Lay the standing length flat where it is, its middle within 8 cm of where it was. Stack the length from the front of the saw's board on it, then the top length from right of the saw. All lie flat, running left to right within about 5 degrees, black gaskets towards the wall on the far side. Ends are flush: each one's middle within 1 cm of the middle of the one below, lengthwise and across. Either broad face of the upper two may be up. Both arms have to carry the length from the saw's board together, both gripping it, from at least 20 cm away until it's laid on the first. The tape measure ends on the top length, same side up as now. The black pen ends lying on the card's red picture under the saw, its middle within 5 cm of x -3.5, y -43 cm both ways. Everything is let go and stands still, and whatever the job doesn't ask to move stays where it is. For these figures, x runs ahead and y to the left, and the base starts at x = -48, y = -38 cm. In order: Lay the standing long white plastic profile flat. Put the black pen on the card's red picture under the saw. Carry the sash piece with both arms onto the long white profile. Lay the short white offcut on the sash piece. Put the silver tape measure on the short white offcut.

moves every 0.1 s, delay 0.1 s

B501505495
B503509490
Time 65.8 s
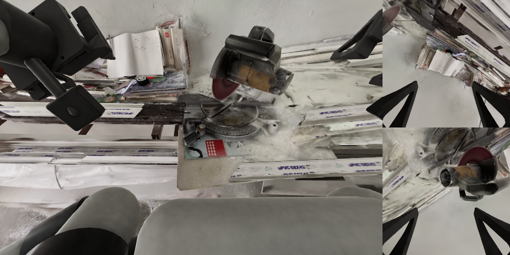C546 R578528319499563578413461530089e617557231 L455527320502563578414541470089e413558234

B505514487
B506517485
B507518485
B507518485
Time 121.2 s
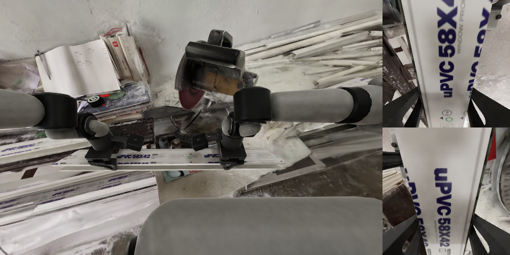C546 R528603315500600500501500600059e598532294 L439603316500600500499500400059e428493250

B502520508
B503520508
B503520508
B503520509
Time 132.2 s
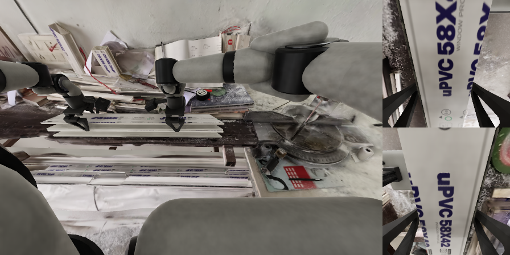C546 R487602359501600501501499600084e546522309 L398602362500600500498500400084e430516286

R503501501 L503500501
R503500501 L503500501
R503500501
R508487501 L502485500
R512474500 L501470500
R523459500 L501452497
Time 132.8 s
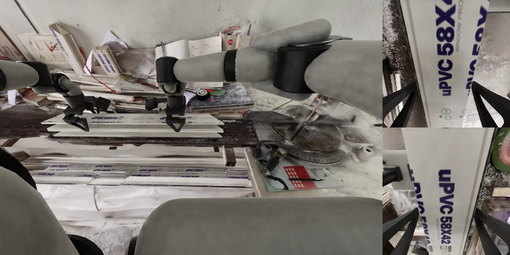C546 R488600358501600501501499600087e548520308 L399600362500600500497500400087e429514285

R528452500 L497444492
R526467484500503500500 L496459471
R520484467500504501500 L495477452
R509504451500504501500 L495488442
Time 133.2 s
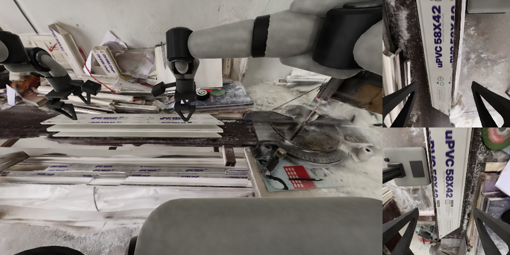C546 R497585354501600501504499600087e557511306 L400583355500600500496500400087e428505275

R504513449500505500500 L492489442
R502517448499505500500 L494488445502498500500
R500518445498504501500e511533508 L495488446
R501517447498504501500 L496490445
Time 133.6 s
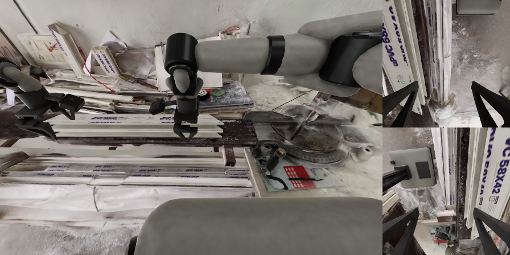C546 R498589333500600501509499600087e565519307 L398581331500600498497498400087e424498252

R501514448499505501500 L496490444
R501513452499506500500e493453483 L496491443
R504507465502505499500e487448481 L497492443
R498497484504502500500 L497492444
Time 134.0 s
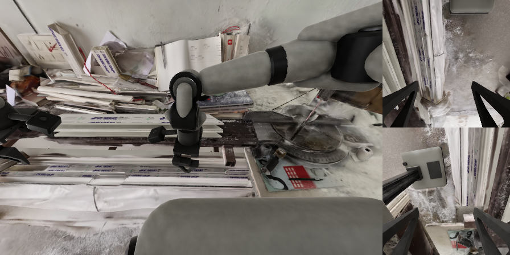C546 R499597313500600497516503599087e565514305 L396578309500600499498499400087e423501228

R499499486 L499493445
R501502492e491482491 L499494453
R500500496e491480490 L500497460e514523460
R498498499 L500498473e512508476
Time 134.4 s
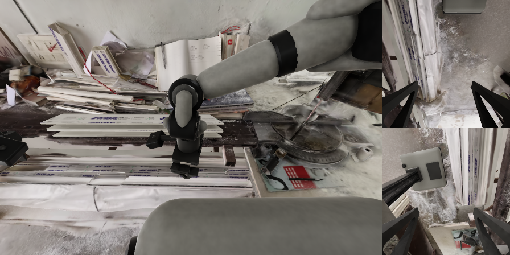C546 R499596308500600499518501598087e562505301 L395574289499600501498501400087e426514206

L501503478
Re494489494 L502507484
Re494490494 L500502494
R499499501 L501501498
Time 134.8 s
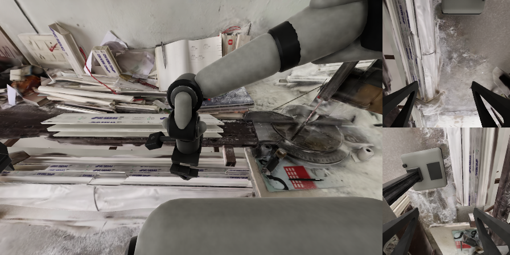C546 R499596308500600499517501599087e560501299 L395574283500600501499501400087e429516200

R499499502
hold
hold
hold
hold
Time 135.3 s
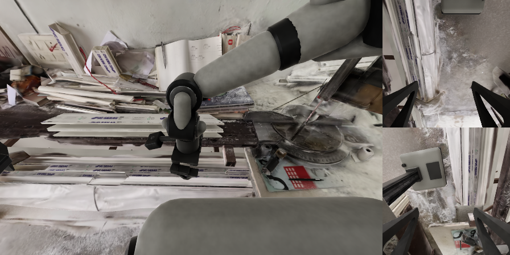C546 R498596308500600500517500599087e560500299 L395574283500600501499501400087e429516200

hold
hold
hold
hold
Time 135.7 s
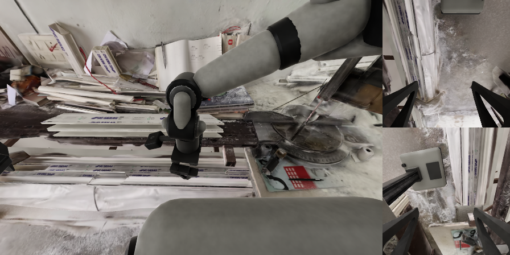C546 R498596308500600500517500599087e560500298 L395574283500600500498500400087e430516200

B499497501
B497492503
B496487504
B494484504
B493482504
B493482504
B493482505
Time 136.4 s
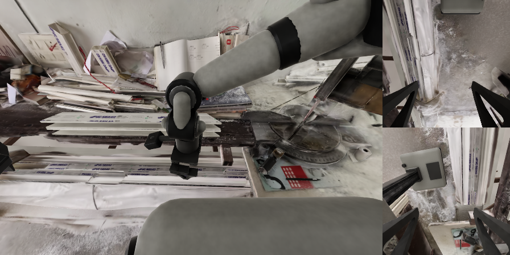C546 R498596308500600500517500599087e559500299 L395574283500600500498500400087e429516200

B493482505
B493482505
B493482505
B492482504
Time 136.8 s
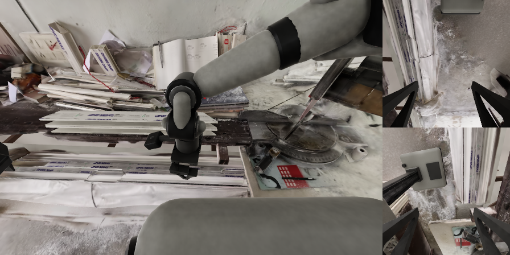C546 R498596308500600500517500599087e559500298 L395574283500600500498500400087e429516200

B492482504
B492482504
B493481504
B493481505
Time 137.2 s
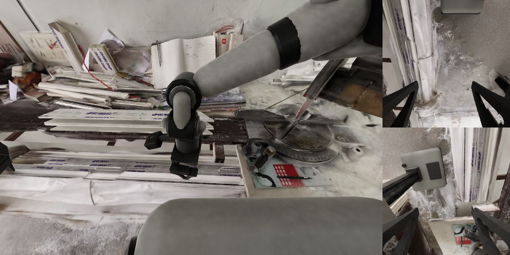C546 R498596308500600500517500599087e559500299 L395574283500600500498500400087e429516200

B493481505
B493482505
B493482504
B493482504
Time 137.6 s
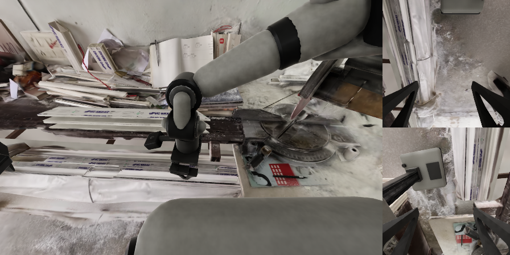C546 R498596308500600500517500599087e559500298 L395574283500600500498500400087e429516200

B493482504
B493482504
B493482505
B493482505
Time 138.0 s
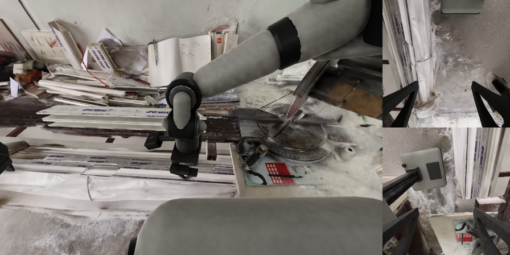C546 R498596308500600500517500599087e559500298 L395574283500600500498500400087e429516200

B492482505
B492482505
B492482504
B493482504
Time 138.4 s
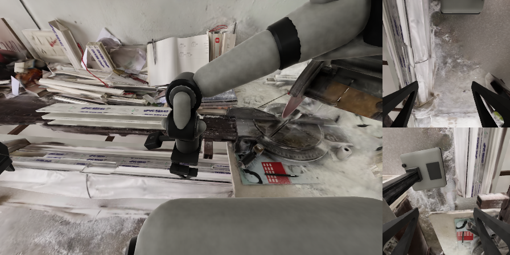C546 R498596308500600500517500599087e559500299 L395574283500600500498500400087e429516200

B493481504
B493481505
B493481505
B493482505
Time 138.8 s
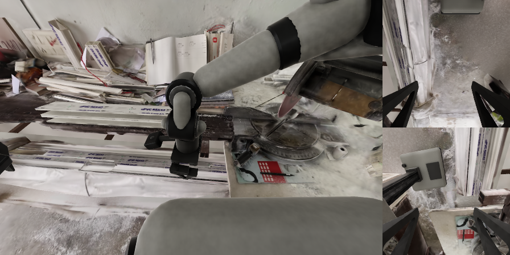C546 R498596308500600500517500599087e559500298 L395574283500600500498500400087e429516200

B493482504
B493482504
B492482504
B492482505
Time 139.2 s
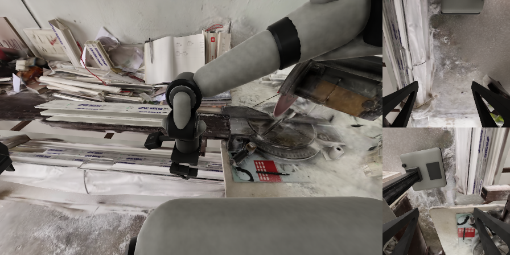C546 R498596308500600500517500599087e559500298 L395574283500600500498500400087e429516200

B492482505
B493482505
B493482505
B493482504
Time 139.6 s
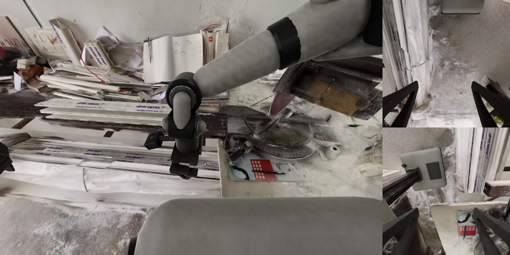C546 R498596308500600500517500599087e559500298 L395574283500600500498500400087e429516200

B493482504
B493482504
B493482505
B493482505
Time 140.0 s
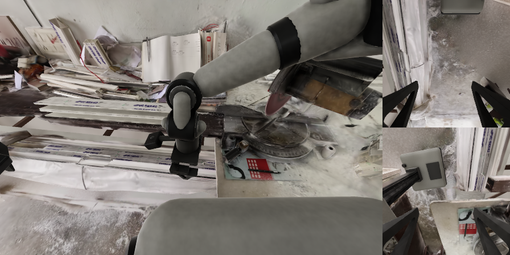C546 R498596308500600500517500599087e559500298 L395574283500600500498500400087e429516200

B492482504
B492481504
B492481504
B493481505
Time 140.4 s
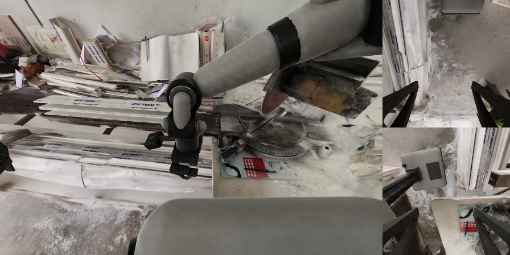C546 R498596308500600500517500599087e559500299 L395574283500600500498500400087e429516200

B493482505
B493482504
B493482504
B493482505
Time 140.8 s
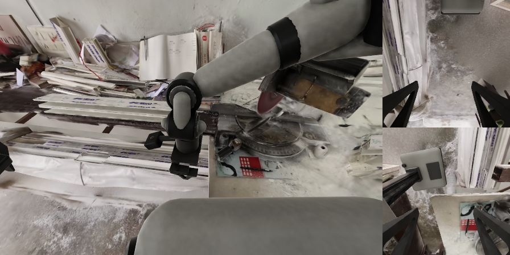C546 R498596308500600500517500599087e559500299 L395574283500600500498500400087e429516200

B493482505
B493482505
B492482505
B492482504
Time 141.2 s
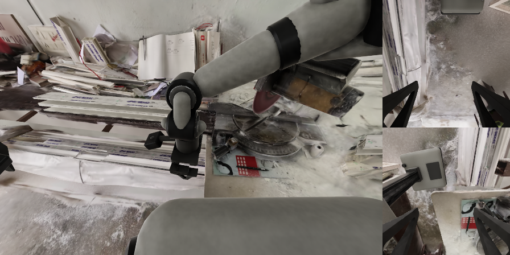C546 R498596308500600500517500599087e559500298 L395574283500600500498500400087e429516200

B492482504
B493482504
B493482504
B493482505
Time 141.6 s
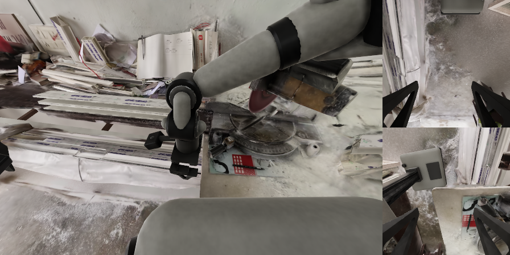C546 R498596308500600500517500599087e559500298 L395574283500600500498500400087e429516200

B493482505
B493482505
B492482505
B492482504
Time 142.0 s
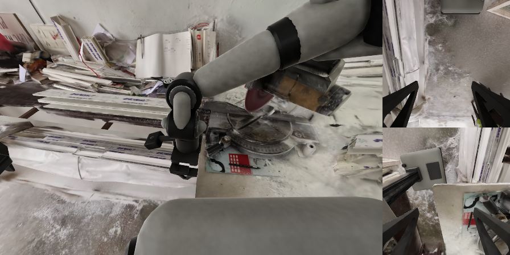C546 R498596308500600500517500599087e559500298 L395574283500600500498500400087e429516200

B492482504
B493482504
B493482505
B493482505
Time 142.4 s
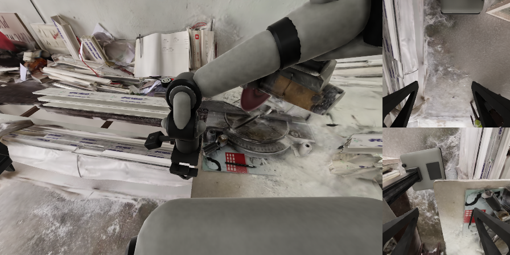C546 R498596308500600500517500599087e559500298 L395574283500600500498500400087e429516200

B493482504
B493482505
B493482504
B492482504
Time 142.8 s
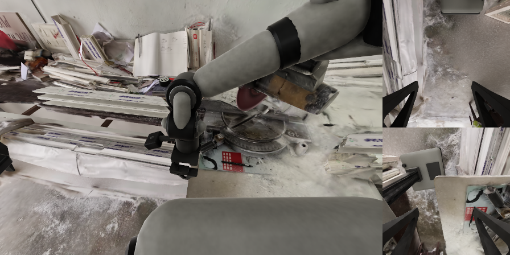C546 R498596308500600500517500599087e559500298 L395574283500600500498500400087e429516200

B492482505
B492482505
B493482505
B493482504
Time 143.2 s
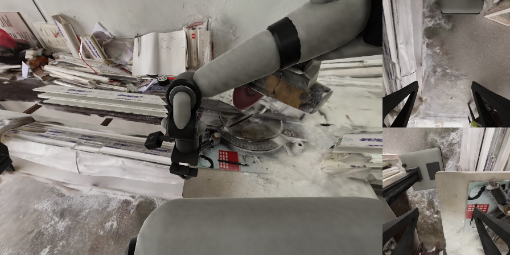C546 R498596308500600500517500599087e559500298 L395574283500600500498500400087e429516200

B493482504
B493482505
B493482505
B492482505
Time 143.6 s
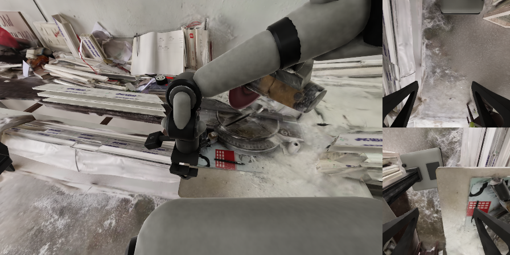C546 R498596308500600500517500599087e559500298 L395574283500600500498500400087e429516200

B492482504
B492482504
B493482504
B493482505
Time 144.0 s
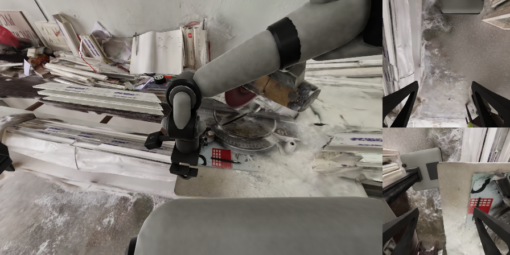C546 R498596308500600500517500599087e559500299 L395574283500600500498500400087e429516200

B493482505
B493482505
B492482504
B492482504
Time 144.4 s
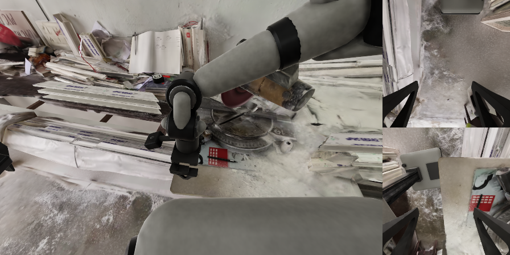C546 R498596308500600500517500599087e559500298 L395574283500600500498500400087e429516200

B492482505
B493481505
B493482505
B493482504
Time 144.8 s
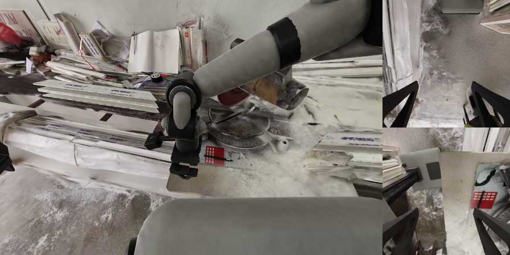C546 R498596308500600500517500599087e559500298 L395574283500600500498500400087e429516200

B493482504
B493482504
B493482504
B492482505
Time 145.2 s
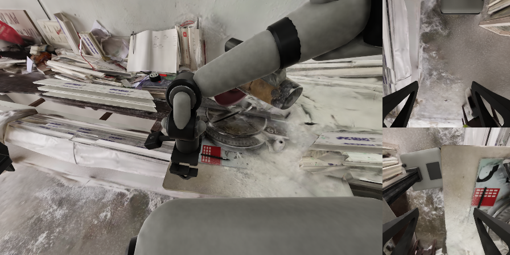C546 R498596308500600500517500599087e559500298 L395574283500600500498500400087e429516200

B492482505
B492482505
B493482505
B493482504
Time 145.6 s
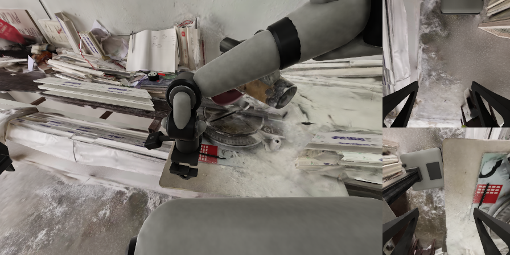C546 R498596308500600500517500599087e559500298 L395574283500600500498500400087e429516200

B493482504
B493482504
B492482505
B492482505
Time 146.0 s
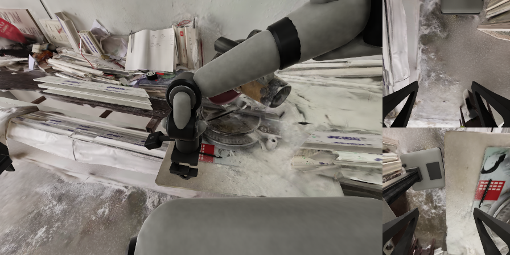C546 R498596308500600500517500599087e559500298 L395574283500600500498500400087e429516200

B492482505
B493482504
B493482504
B493482504
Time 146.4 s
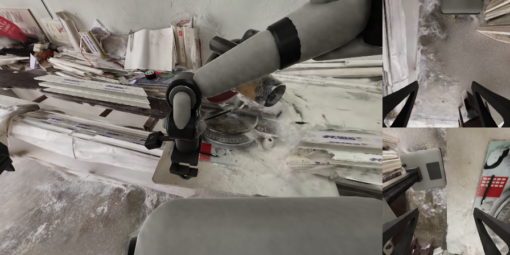C546 R498596308500600500517500599087e559500298 L395574283500600500498500400087e429516200

B493482504
B492482505
B492482505
B492482505
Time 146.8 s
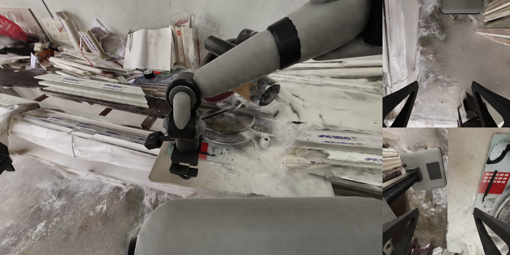C546 R498596308500600500517500599087e559500299 L395574283500600500498500400087e429516200

B493482505
B493482505
B493482504
B493482504
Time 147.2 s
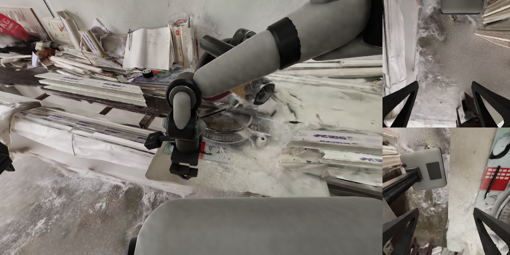C546 R498596308500600500517500599087e559500298 L395574283500600500498500400087e429516200

B492482504
B492482505
B492482505
B493482505
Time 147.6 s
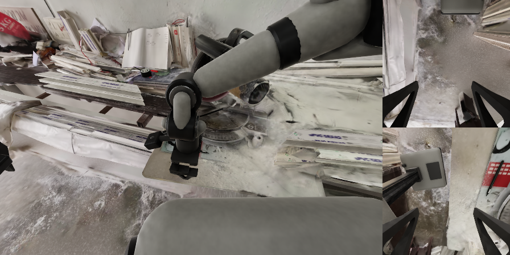C546 R498596308500600500517500599087e559500299 L395574283500600500498500400087e429516200

B493482504
B493482504
B493482504
B492482505
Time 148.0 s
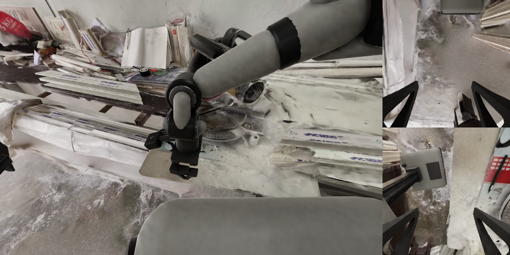C546 R498596308500600500517500599087e559500298 L395574283500600500498500400087e429516200

B492482505
B492482505
B493482504
B494487503
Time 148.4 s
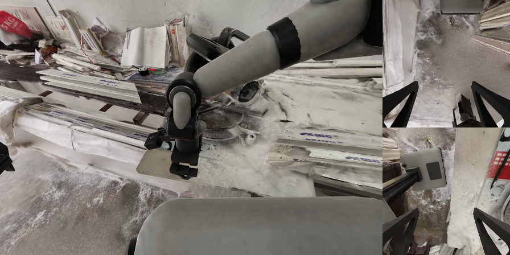C546 R498596308500600500517500599087e559500299 L395574283500600500498500400087e429516200

B496492502
hold
hold
hold
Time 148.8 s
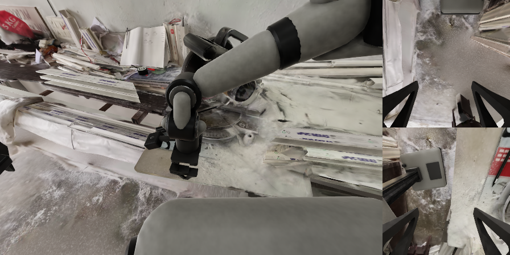C546 R498596308500600500517500599087e560499298 L395574283500600500498500400087e429516200

hold
R516498498500501500500
R532496496
R550494494e536476472
R557492494501502500500e540473463
R560489495502502499500
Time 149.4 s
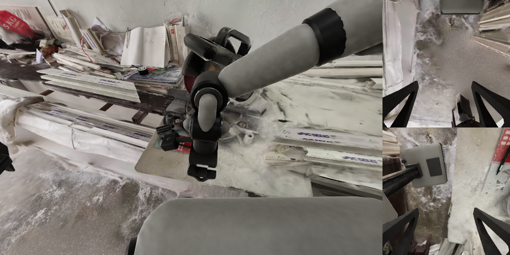C546 R516595305501600500517500599087e573495290 L395574283500600500498500400087e429516200

R558489496
R561491495500503500500
R562491494500503500500
R561491496
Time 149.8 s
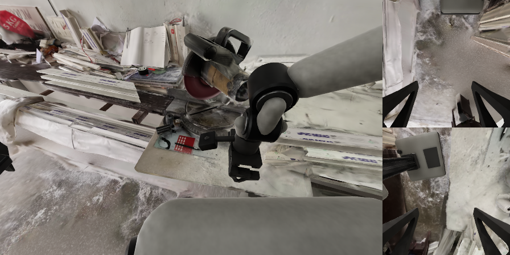C546 R535592303501600501518499598087e589490274 L395574283500600500498500400087e429516200

R560491497501502499500
R559491499501503500500e521500429
R557491500
R558490504
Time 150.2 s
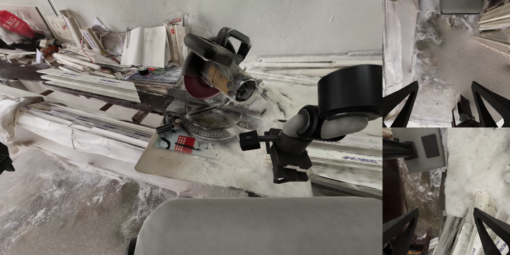C546 R560590301502600499519500598087e600490249 L395574283500600500498500400087e429516200

R560489507503502500500
R559491506
R558492506e511527459
R559492506e510526468
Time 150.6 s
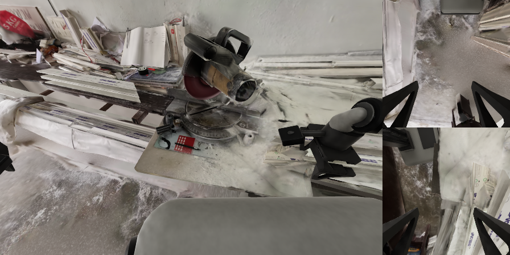C546 R584586303503600501519499598088e603496228 L395574283500600500498500400087e429516200

R560496503
R560499501
R559497502
R558497503
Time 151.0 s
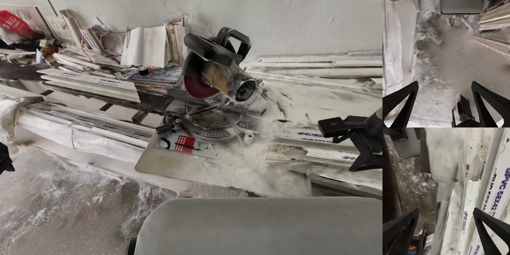C546 R608584306502600502519497598088e606502220 L395574283500600500498500400087e429516200

R559496504
R559497508
R557499512
R553500520e509495540
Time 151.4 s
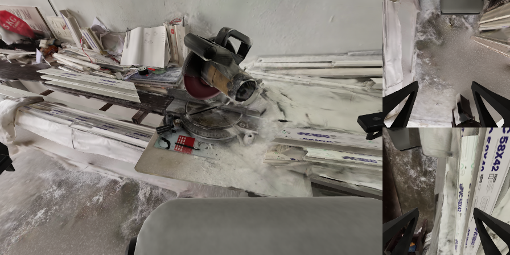C546 R633582308502600502521498598088e607501225 L395574283500600500498500400087e429516200

R551502523e510499546
R552509520
R552514516496501501500
R540507523
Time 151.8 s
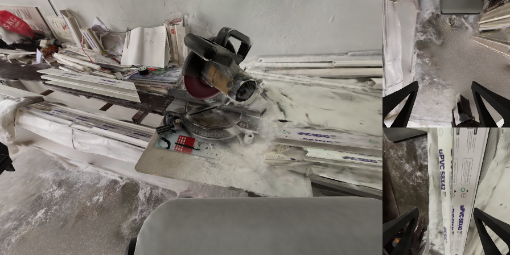C546 R655581316502600501521498598088e610500243 L395574283500600500498500400087e429516200

R530505525
R520507515
R513509507
R504506503
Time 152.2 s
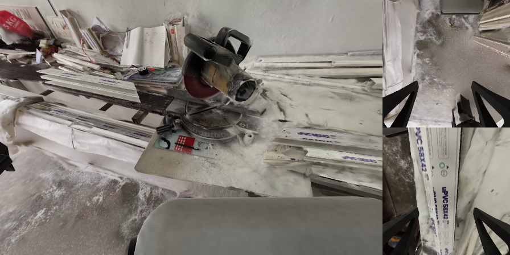C546 R668581324502600502520497598088e611505259 L395574283500600500498500400087e429516200

R500503502
R498502501
R498502501
R498502501
R498502500
R499501500
